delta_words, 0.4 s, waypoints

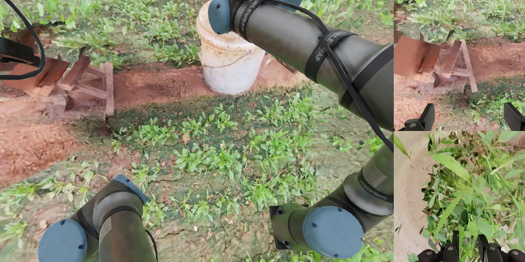R 186 577 564, 10 99 -4, 16 3 99, 26. L -377 328 292, 0 88 47, 100 -1 3, 88. Camera 752, 2 92 39, 100 -2 0

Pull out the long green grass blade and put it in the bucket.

R right 5 down 34 near 1 tipaway 0 close 22
